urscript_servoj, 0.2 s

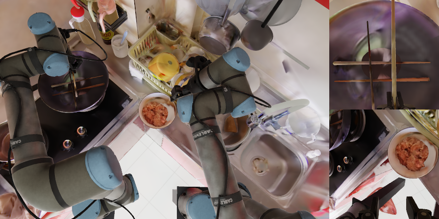R joints -74 -80 -99 -89 121 6, 413 -114 365, -9 49 -87, 15 -85 -50, 40. L joints -66 -99 -86 -86 91 8, 558 337 282, 0 0 -100, 27 -96 0, 6. Camera 103 -34 1216, 30 -4 -95, 2 -100 4
servoj([-1.2958, -1.3982, -1.7329, -1.5492, 2.1037, 0.0986]) # right
rq_move(139) # right
servoj([-1.1499, -1.7279, -1.5097, -1.4983, 1.5894, 0.1461]) # left
rq_move(238) # left

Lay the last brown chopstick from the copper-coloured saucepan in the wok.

servoj([-1.1493, -1.7410, -1.5892, -1.4058, 1.5891, 0.1455]) # left
rq_move(254) # left
